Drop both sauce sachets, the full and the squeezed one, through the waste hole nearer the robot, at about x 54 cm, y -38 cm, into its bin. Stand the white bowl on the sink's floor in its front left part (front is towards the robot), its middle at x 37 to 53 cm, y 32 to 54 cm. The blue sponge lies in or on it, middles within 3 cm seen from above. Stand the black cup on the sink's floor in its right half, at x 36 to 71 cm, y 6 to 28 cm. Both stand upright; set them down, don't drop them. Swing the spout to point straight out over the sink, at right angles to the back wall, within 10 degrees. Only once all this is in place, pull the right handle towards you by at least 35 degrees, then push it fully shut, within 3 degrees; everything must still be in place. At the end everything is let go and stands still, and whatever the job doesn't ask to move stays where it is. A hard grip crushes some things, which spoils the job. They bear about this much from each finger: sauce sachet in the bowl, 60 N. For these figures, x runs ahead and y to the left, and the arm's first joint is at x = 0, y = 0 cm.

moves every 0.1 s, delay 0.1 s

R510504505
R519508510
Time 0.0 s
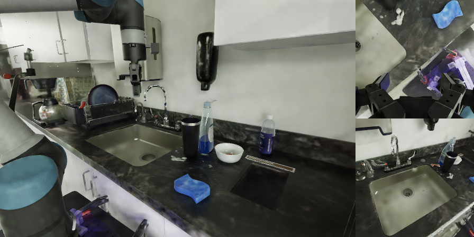C515 R470517402499600501515502401085

R539517521501499500500
R556524530
R571532539502498500460
R582536544502498500460
R589540548502498500460
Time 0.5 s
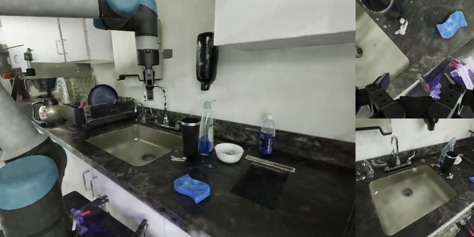C515 R483522408500600502516502401085

R592542549502498500490
R590541548502498501463
R587540546502498501478
R573534539501498501491
R560528532501498500491
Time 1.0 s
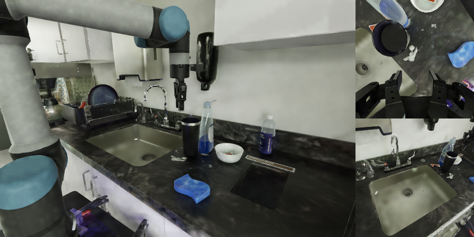C515 R509534423499600504518504402041

R540520521
R525513513
R513508507
R506504503
R503503501
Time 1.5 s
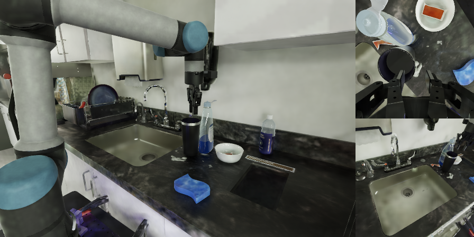C515 R521539429500600505520505402036

R501502501
hold
hold
hold
hold
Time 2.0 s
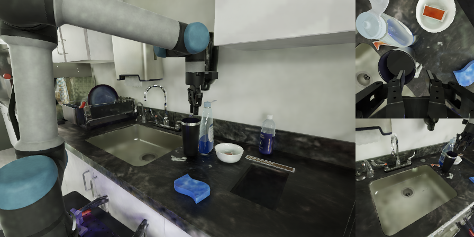C515 R522540429500600505520505402036

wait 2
R499509500
R499518501
R498530501
R498539502
R497540502
R497539502
R497532502
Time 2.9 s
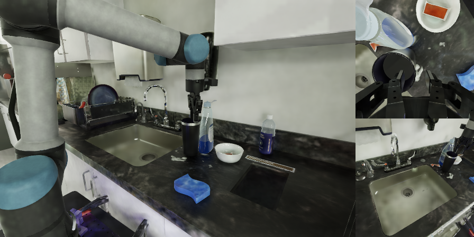C515 R522548430500600505520505402036

R497526501
R498518501
R498512501
R498508500500500501464
R498506500500500501464
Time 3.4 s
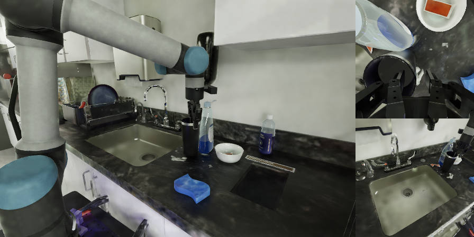C515 R522554430500600505520505402036

R498505500500500501464
R498503500
R499502500500500500476
R499501500500500500491
R497491499500500500494
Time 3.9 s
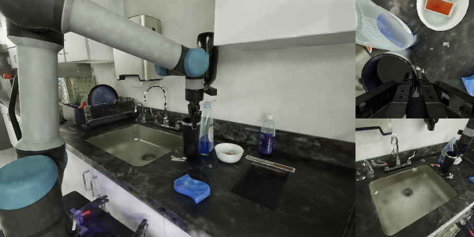C515 R522555430499600506520506402005

R494481498500500500494
R492474497500500500494
R491467497
R493471498
R496477499
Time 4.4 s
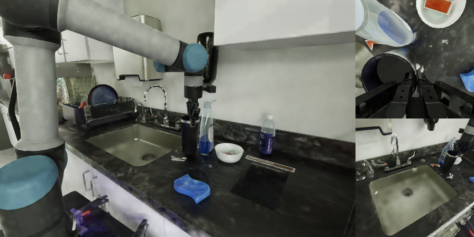C515 R520552429498600505520505402005

R498484500
R499488500
R500491501
R500492501
R501493501
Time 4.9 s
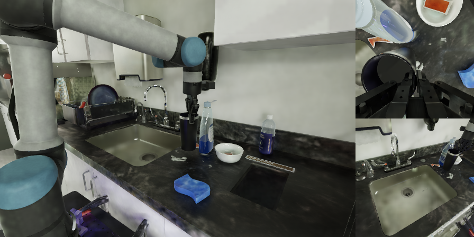C515 R519549429498600505520505402005

R501495500
R501497500
hold
hold
hold
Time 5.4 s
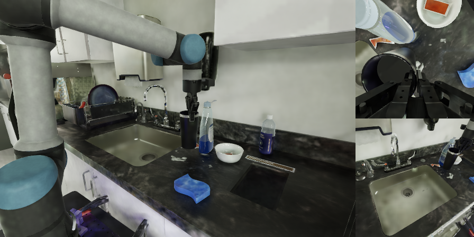C515 R519546429499600506520506402005

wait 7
R497492501499499500494
R495482503499498500494
R482479513499491500494
R470478523500484500494
R452492538500473500494
R437506549500465500494
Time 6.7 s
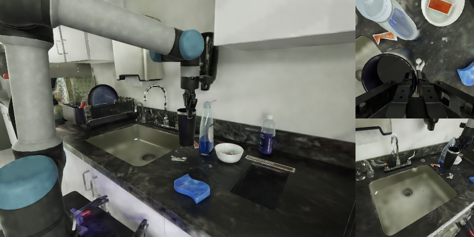C515 R517544431499600505523505403005

R427525556501459500494
R421541559501456500494
R423559557501453500494
R427573553500451500494
R435584546500452500494
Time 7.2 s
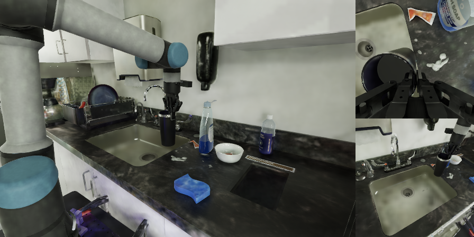C515 R496551448497600504562505422005

R443592540500454500494
R457589530500463500494
R468584521500471500494
R479570513500481500494
R487559507500489500494
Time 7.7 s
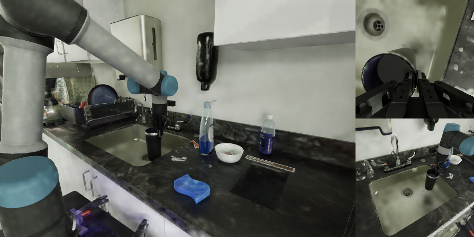C515 R481577459496600503589505455005

R493544503500494500494
R496534501
R497523500500499501530
R498515500500499501530
R498509500500500501530
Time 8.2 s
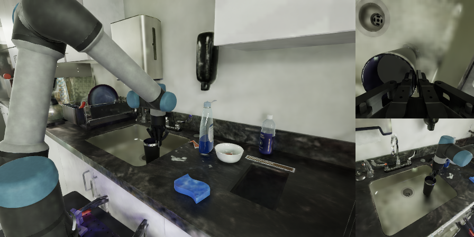C515 R478590460496600502592505462005

R498505500500500500530
R499503500500500500520
R499502500499500500506
hold
hold
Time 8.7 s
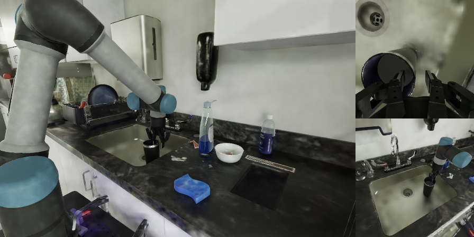C515 R478592460495600502592505462035

hold
hold
hold
hold
hold
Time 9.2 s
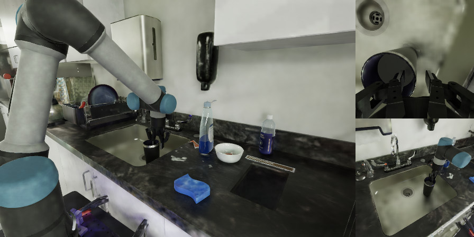C515 R478592460495600502592505462036

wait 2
R501489500
R501479500
R504463500500498500500
R507450500500497499500
R520452502499490498500
R533457503498484497500
R553470507496473496512
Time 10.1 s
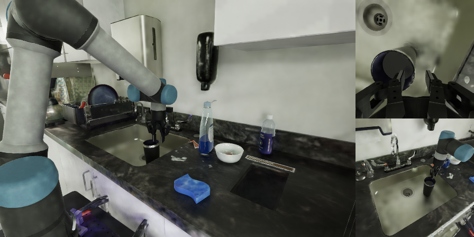C515 R480582461495600501594505465036

R570481510493464496512
R585488512491458496512
R596492514490454496512
R597493514489454497500
R595494513489456498500
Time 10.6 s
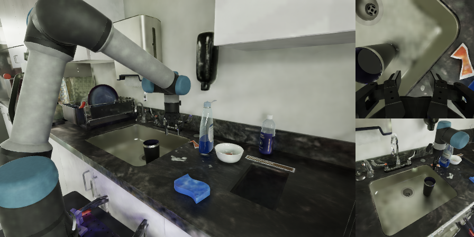C515 R497576464500600494600500496047

R579495511490463499500
R565496508492470500500
R544497505494480500500
R527499502496488500500
R515500501498494500500
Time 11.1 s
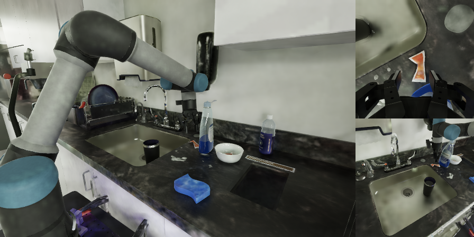C515 R523574467506599485593500537047

R508500500
R504501499
R503501499
R502501499
hold
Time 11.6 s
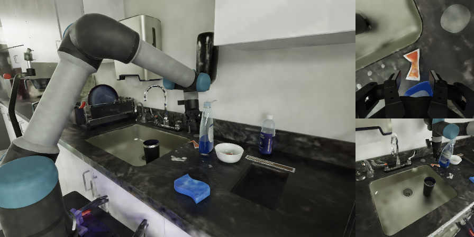C515 R525574468507598484591500540047

hold
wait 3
R498508499500498500500
R497517498500496500500
R498527496500495500500
R498535495500495500500
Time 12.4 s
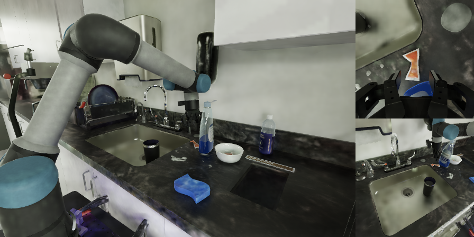C515 R525575467507599484591500541047

R499537495500497500500
R500536494
R501530495
R501524496
R501516497
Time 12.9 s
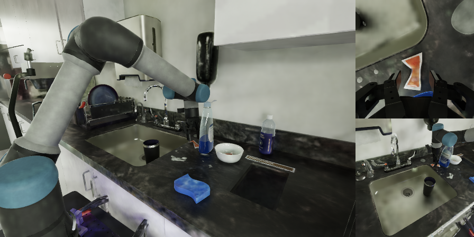C515 R525585466508599485590500544047

R500510498
R500506498
R499504499
R499503499500500500488
R499502499500500500488
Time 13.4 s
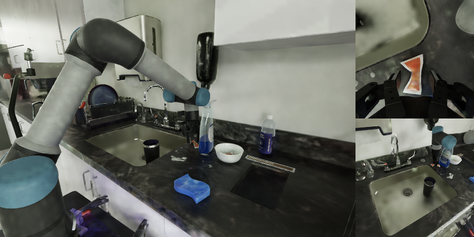C515 R526588465508599485590500544047

R500501500500500500478
R500499500500500500478
R500499500500500500476
R500500500500500500479
R500500500500500500487
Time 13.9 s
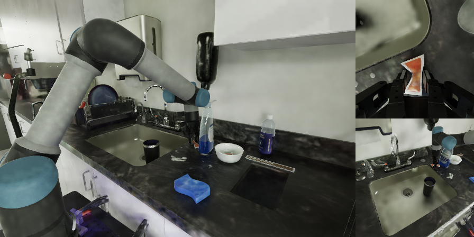C515 R525589465508599485590500544027

R500500500500500500489
R499489502500500500479
R499478504500500500479
R498469505500500500480
R498462507
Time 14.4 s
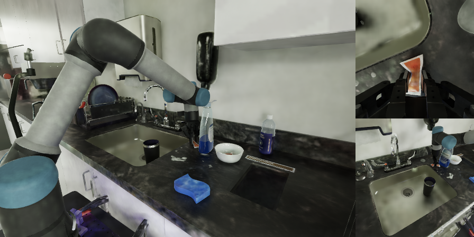C515 R525588465507598484590501544020

R498468506
R498476505
R499483504
R499489503
R499491503
